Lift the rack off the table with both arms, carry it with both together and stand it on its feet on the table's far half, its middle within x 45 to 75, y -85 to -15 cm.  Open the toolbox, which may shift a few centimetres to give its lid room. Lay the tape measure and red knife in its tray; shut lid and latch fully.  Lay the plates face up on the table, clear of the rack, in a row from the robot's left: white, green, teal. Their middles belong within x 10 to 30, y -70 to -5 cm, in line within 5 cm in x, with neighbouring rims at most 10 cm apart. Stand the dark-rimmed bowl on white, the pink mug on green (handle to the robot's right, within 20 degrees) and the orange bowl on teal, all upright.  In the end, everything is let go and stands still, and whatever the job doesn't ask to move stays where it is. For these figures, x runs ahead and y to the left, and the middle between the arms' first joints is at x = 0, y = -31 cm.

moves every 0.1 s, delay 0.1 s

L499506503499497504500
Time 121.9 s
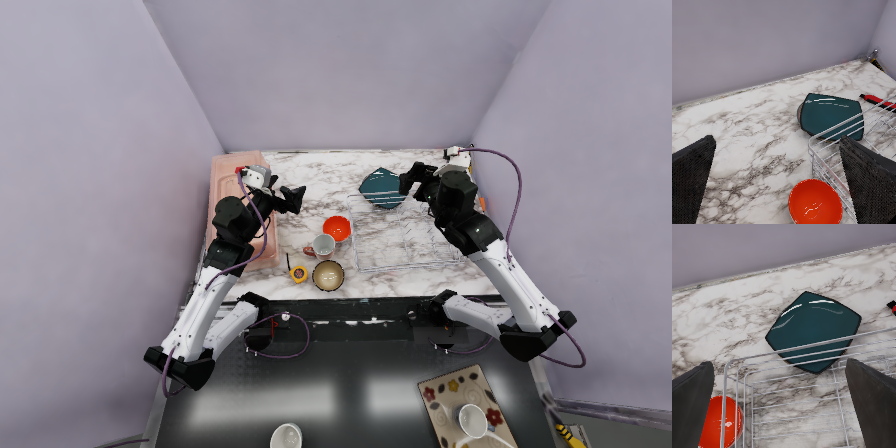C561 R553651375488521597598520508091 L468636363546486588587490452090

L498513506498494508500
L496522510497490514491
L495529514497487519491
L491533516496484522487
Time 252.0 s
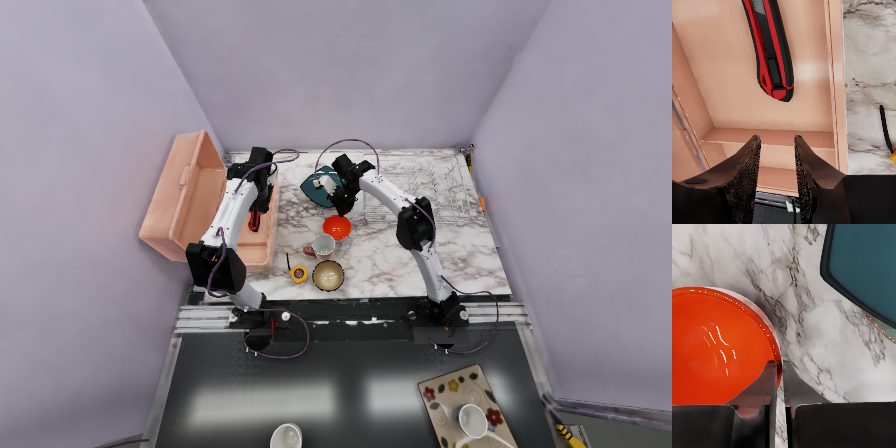C561 R501727383455589494522517596004 L433692375479590538595528487025

R501516494497499496497
R501516494497499496497
R501516494497499496497
R501516494497499496497
R501516494497499496497
R501516494497499496497
R501516494497499496497
R501516494497499496497
R501516494497499496497
R501510496497499496515
R501503499497499497515
R501503499497499497525
R502499501498499498514
R503495502499500499509
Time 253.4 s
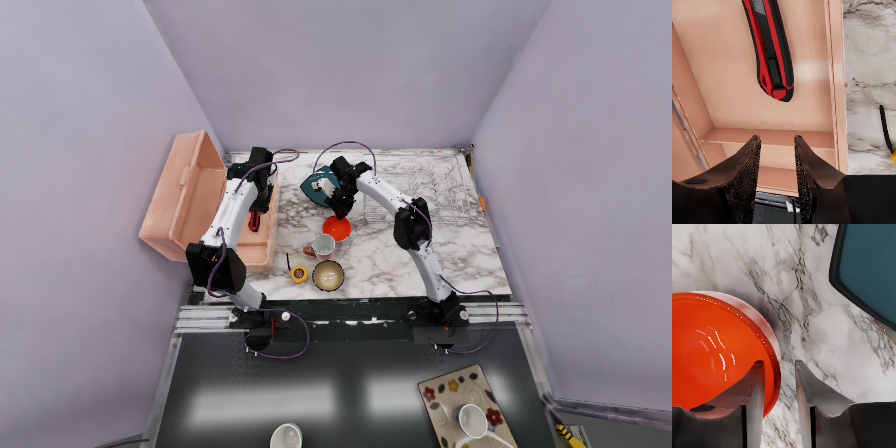C561 R500729381457590491522520596029 L433692375479590538595528487025

R503494503
R502496503
R503497503
R503501502
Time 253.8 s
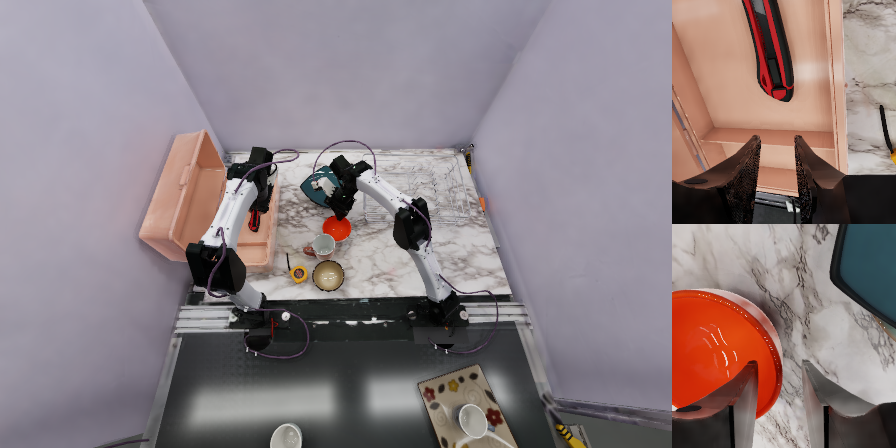C561 R500728381457590491522520596030 L433692375479590538595528487025

R503504500
R502507498
R502510497
R502510498
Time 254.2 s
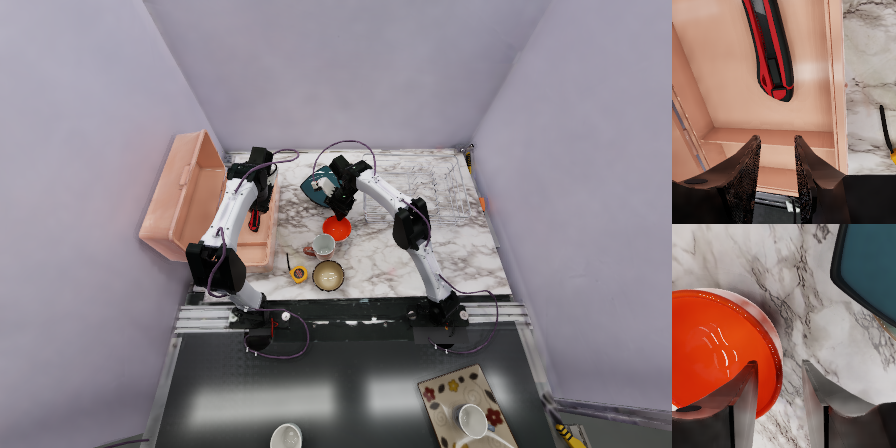C561 R500729381458590490522521595030 L433692375479590538595528487025

R501505500
R499499503503500502500
R499497503503500502500
R499495503503500502500
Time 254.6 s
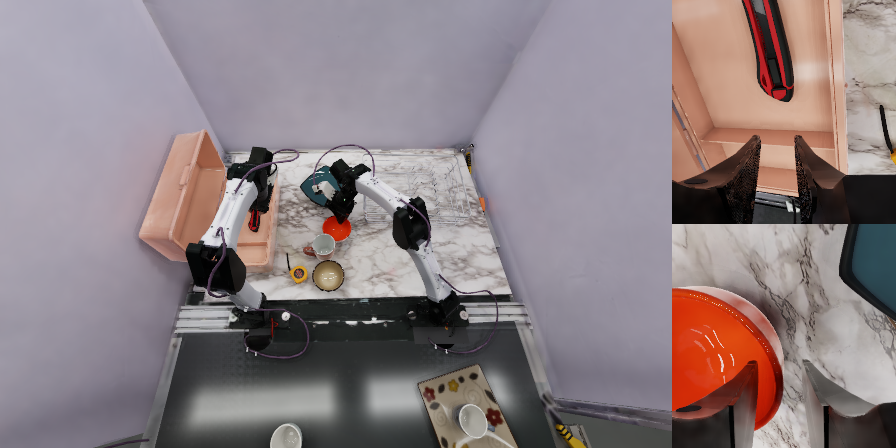C561 R501732380459591489522522595030 L433692375479590538595528487025

R500495503503500502500
R500495502503500501500
R500494502
R499490503503500502500
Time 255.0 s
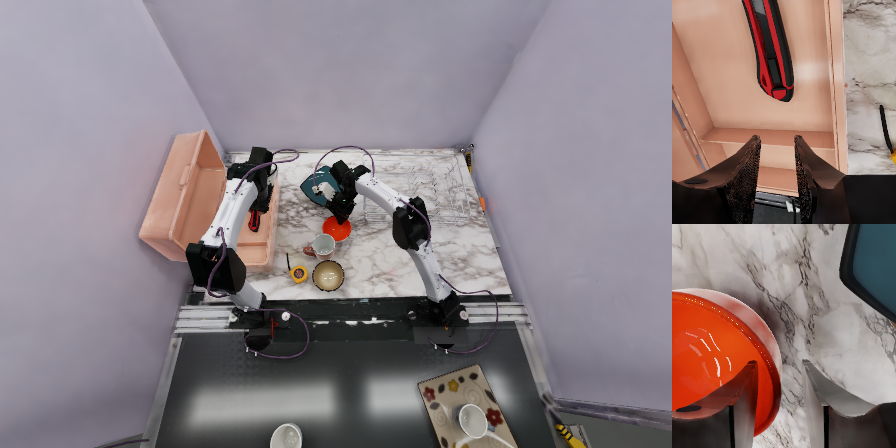C561 R501734380459591489522522595030 L433692375479590538595528487025

R499489503503500502500
R499490502
R500493501
R500498500
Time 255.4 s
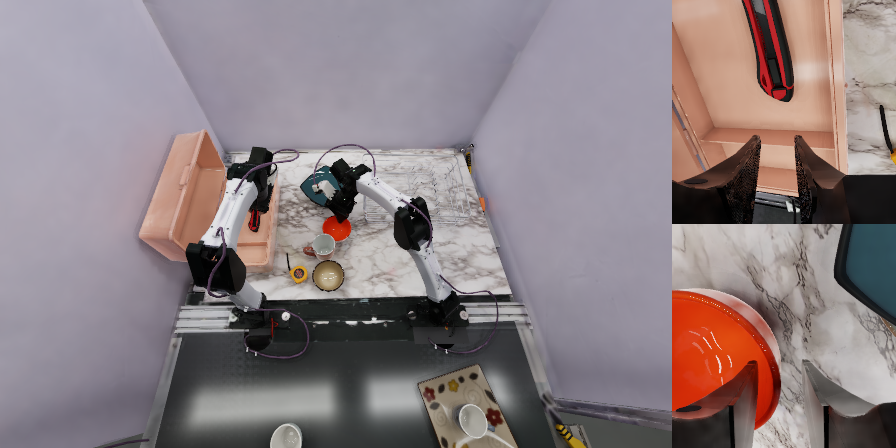C561 R501731381457590492522519596030 L433692375479590538595528487025

R501502499
R501503499
R501503499
R501503499
R501503499
R501503499
R501503499
R501503499
R500502499
R500502499
R500502499499500500470
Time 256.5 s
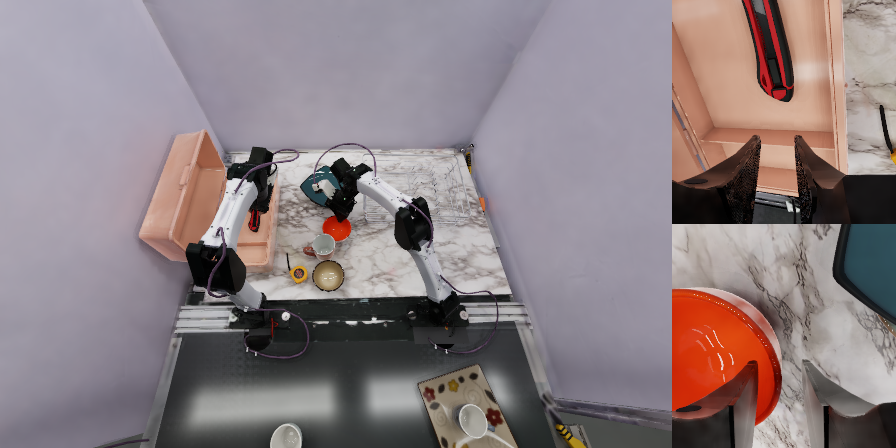C561 R501731381457590492522519596030 L433692375479590538595528487025

R501502500499500500470
R501502500499500500481
R500502499499500500495
R499502499500500500495
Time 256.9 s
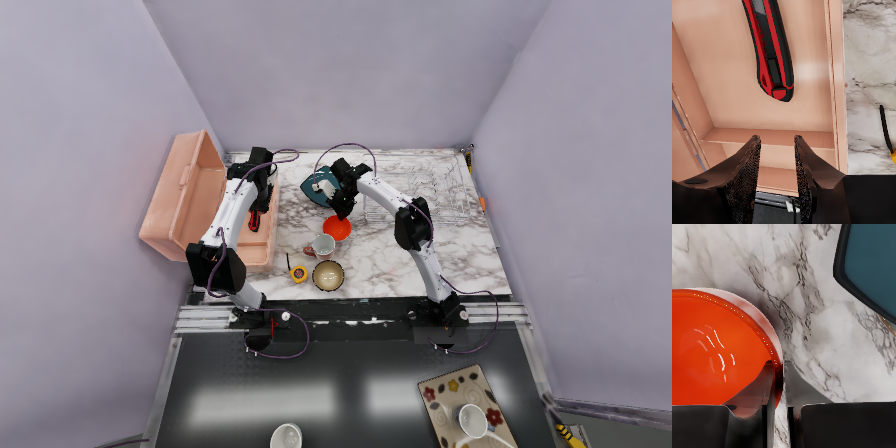C561 R501731381457590492522519596006 L433692375479590538595528487025

R500502499500500500495
R500502499
hold
R500502499
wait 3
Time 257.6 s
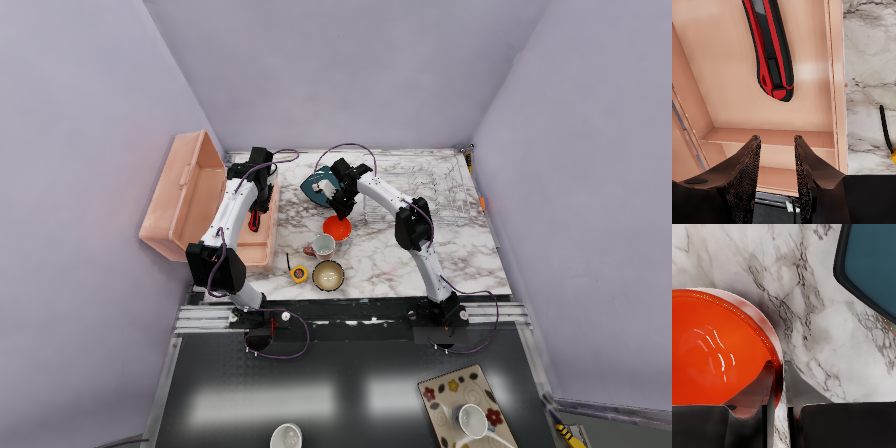C561 R501731381457590492522519596006 L433692375479590538595528487025

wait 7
R502490498
R503479497
R505467496
R506456495
R508443499501504501495 L504502503503497497500
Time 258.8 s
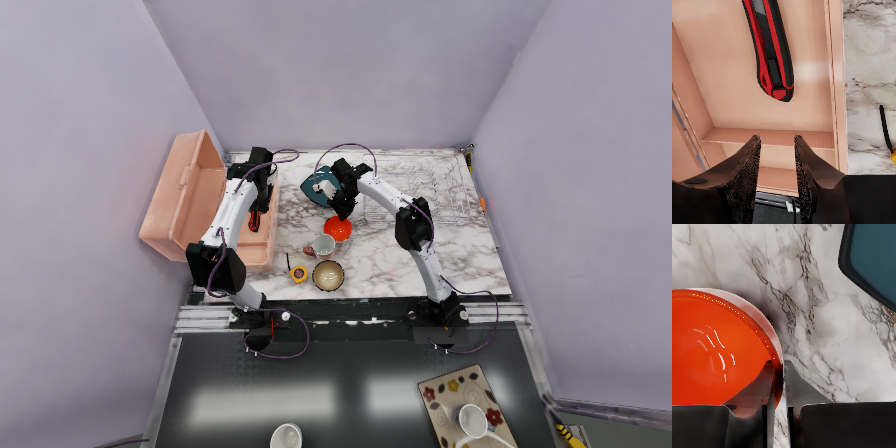C561 R502729380459591490522520595006 L433692375479590538595528487025

R509437503502508502495 L508505505505494494500
R509448502501508502495 L508505506505494494500
R515449504502512503495 L511508509508492492500
R521450507502516504495 L514512510509490490500
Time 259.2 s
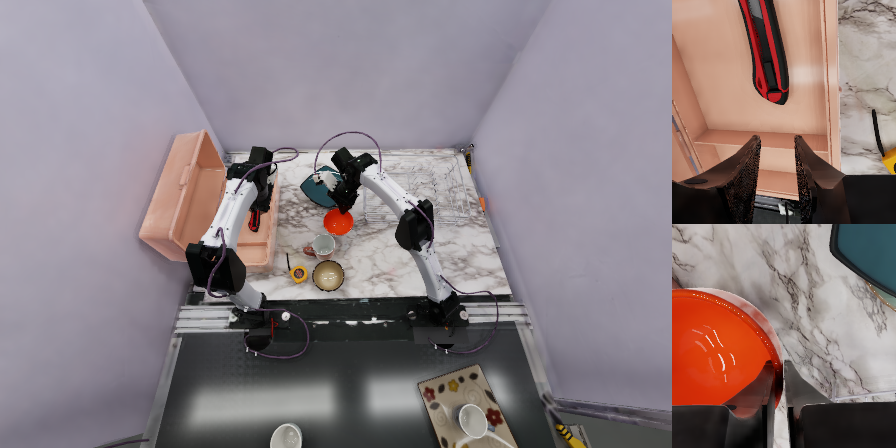C561 R503717380458591494526519595006 L434691377480589540596525491025

R523446509504518504495 L515514511510488489500
R525434512507521507495 L518515512510487487500
R526426512509522508495 L520515515512486486500
R522428510510520509495 L520514514511488487500
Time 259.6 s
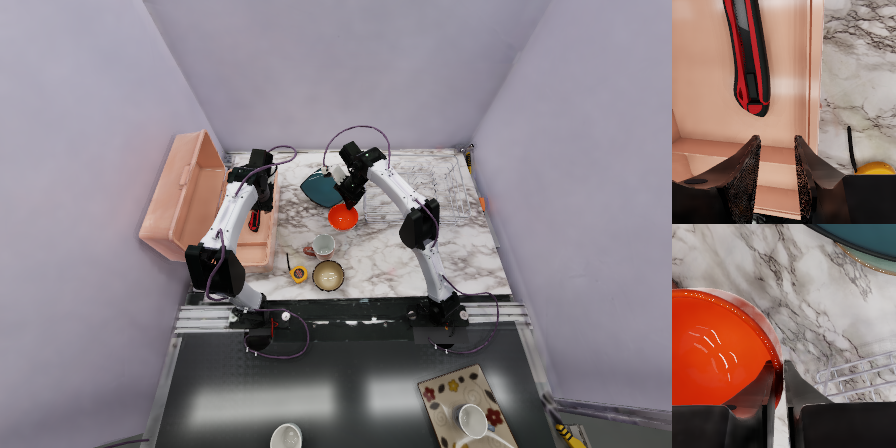C561 R509712383459591499540519590006 L436694378483588544598518502025

R525431510509522509495 L522514514512487486500
R528436511509523508495 L523513516512486485500
R525445509507521507495 L522512514511488486500
R530447509507522507495 L524512515512488485500
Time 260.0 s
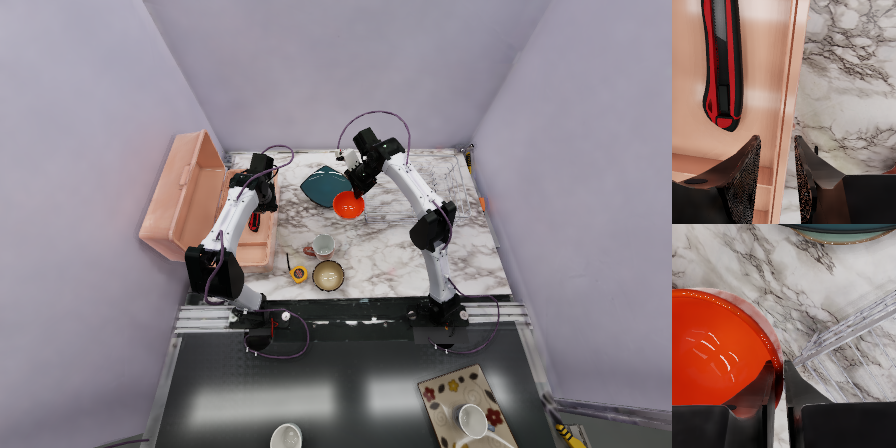C561 R515699387456589513556516581006 L438697381487586550599506516025

R533448508506523507495 L526513515512487484500
R529451506506520506495 L523511513511488486500
R534451505506522506495 L525511515512487485500
R537452504506523505495 L526511516513486484500
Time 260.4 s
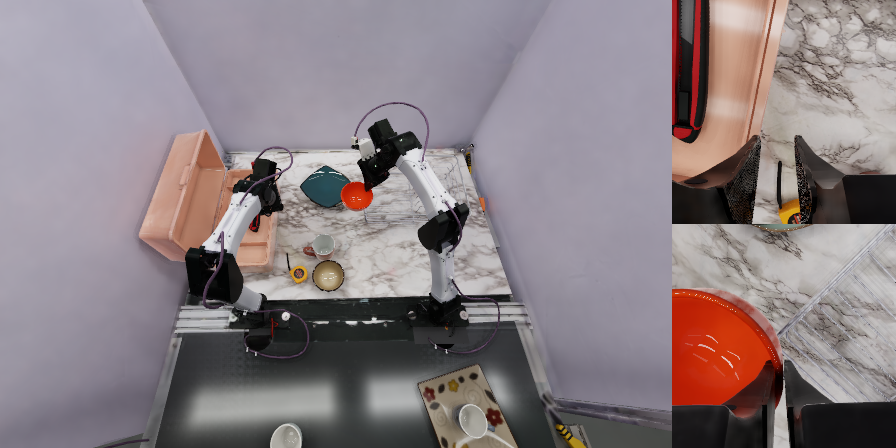C561 R524692391458588522570516569006 L442700383490583556596493528025

R531455502506520505495 L523510513511488486500
R536456500506522505495 L525510513511488485500
R540459499505523505495 L526509515512487483500
R534464498505520505495 L523509512511489485500
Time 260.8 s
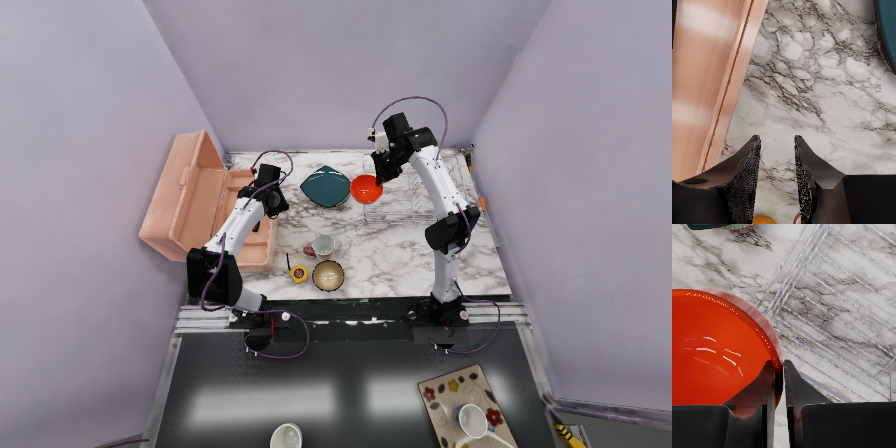C561 R533687392463588529582516555006 L447702385492579561590480538025

R539466499505522504495 L525510512511487484500
R541469499506523504495 L527509514512486483500
R533472499506520504495 L524507512510488485500
R537472500504522503495 L525508512511487484500
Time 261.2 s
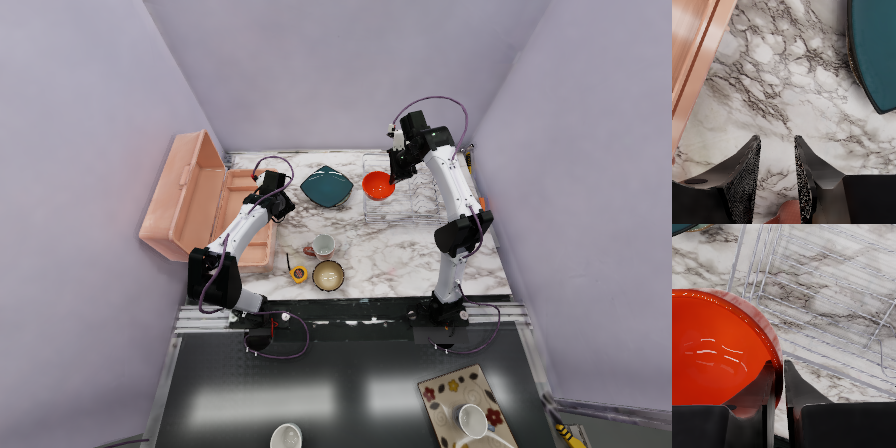C561 R545684392470589534591517537006 L452706387496575566582465545025

R539471503503523502495 L525508513512484483500
R529473503503518502495 L520508511510487486500
R535474501502520501495 L521508510510486485500
R537478501501521501495 L521506513511484484500
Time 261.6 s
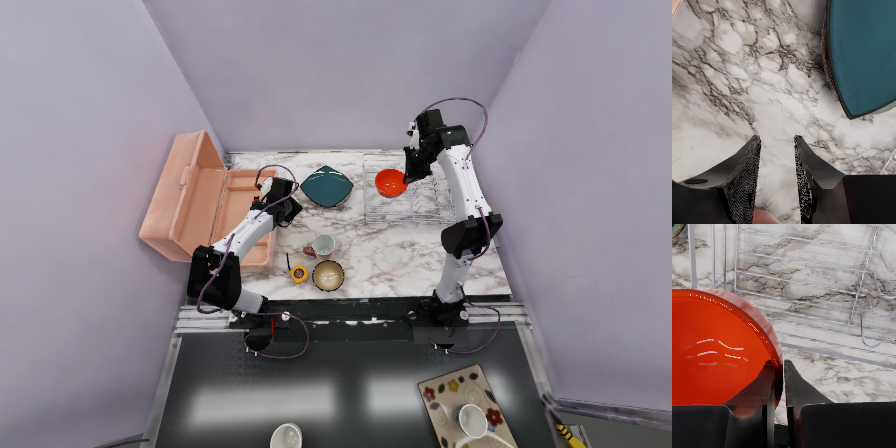C561 R556682392478590537597517516006 L458709388498571570570450552025

R531482501501518501495 L518507510509486487500
R537484501501521501495 L521510509509486486500
R540486502502522500495 L521511510509484484500
R533486502503519501495 L517514508507486487500
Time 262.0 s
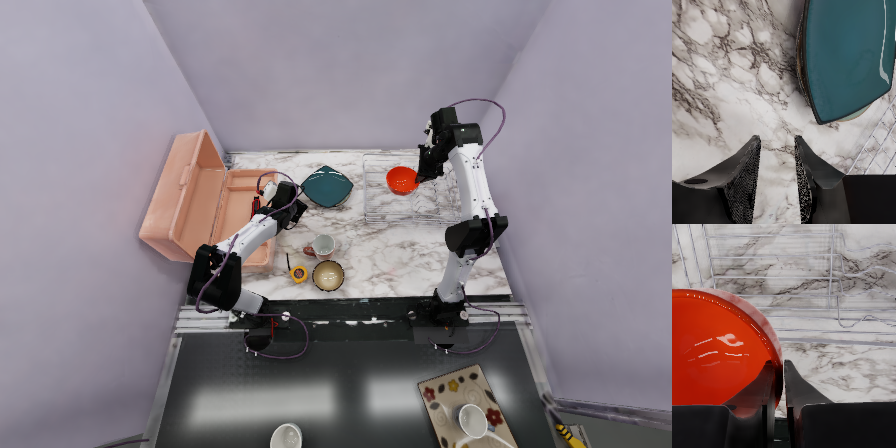C561 R566681392485592536599517498006 L463710389498565576556438555025

R538488501504521500495 L520517507506485486500
R541489499504523500495 L520518508507484485500
R535488498505520500495 L518517507506486487500
R539483499509521500495 L519519505506485486500
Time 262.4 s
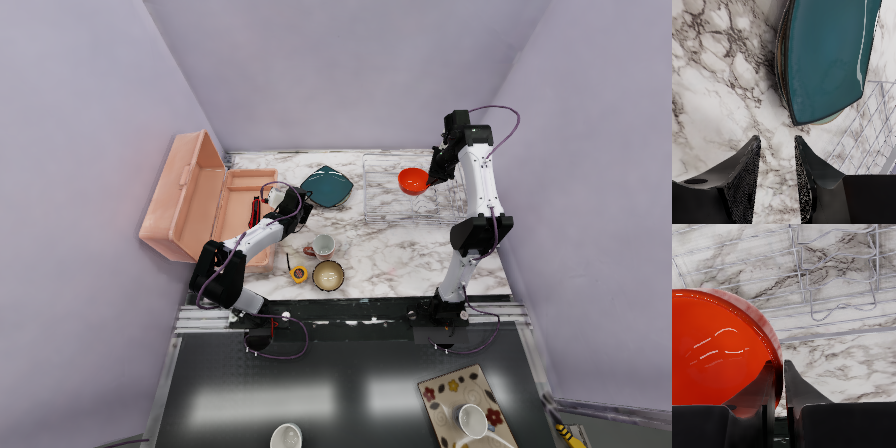C561 R576684391492594533597515481006 L468712390498563578542430557025

R541480499511523499495 L519517506506484484500
R535478499512520499495 L517515505506485486500
R538479498512521498495 L518517503505485485500
R540482498512522498495 L517517504506483484500
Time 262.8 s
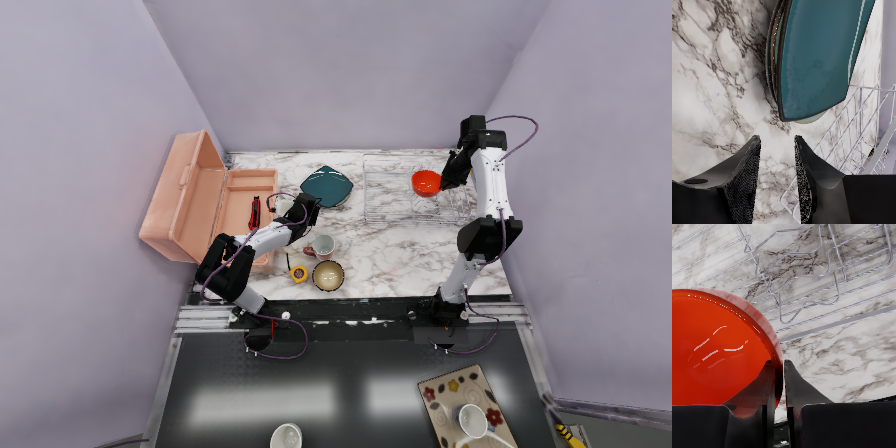C561 R588686389499594533591514462006 L474716390497560580526423558025

R535483498511520498495 L515516503505485486500
R539482496511522498495 L513517501504486488500
R541482494511523497495 L510515500504487489500
R534481495511520497495 L507512500504489492500
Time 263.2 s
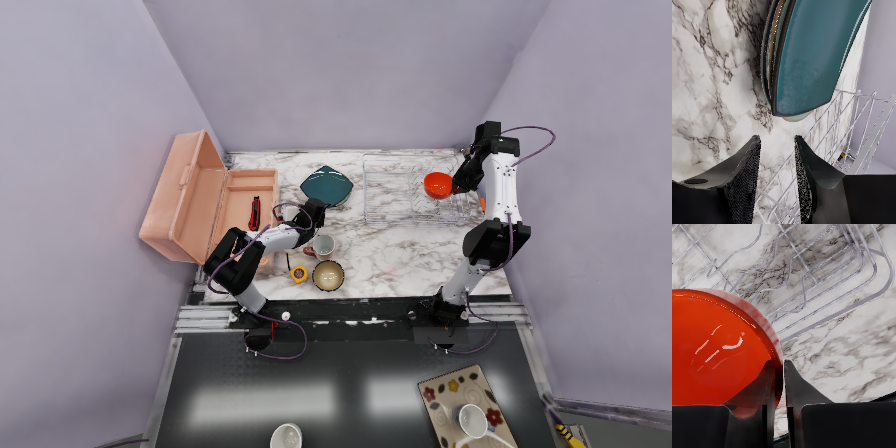C561 R598688387506594532583514445006 L479719390496557582509419558025

R537481491510522496495 L503512499503492495500
R536480490511522496495 L498512498502494498500
R531481492510520496495 L496511498501496500500
R531480491510519496495 L496513497500497501500
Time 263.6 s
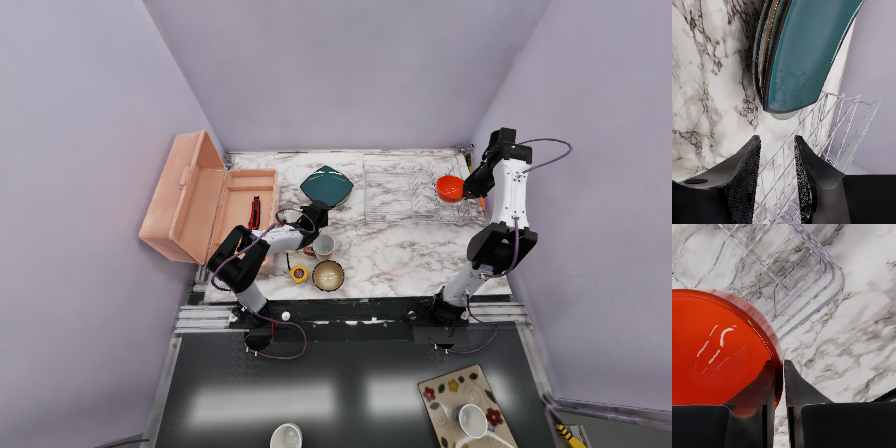C561 R608690382512594531571513431006 L481719391495555583500417555025

R527478494510517495495 L496514496
R524480494509516495495 L497513496
R523479495509515495495 L499508497
R519479497509512495495
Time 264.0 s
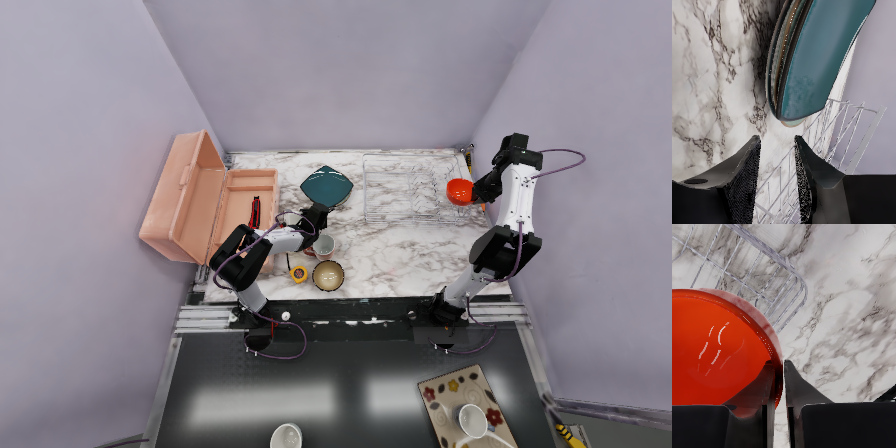C561 R615690379518594529560513421006 L480722390492556583500417556025

R517479498509511495495 L501498501
R516479498509510495495
R516478498509510495495
R516478498509510495495
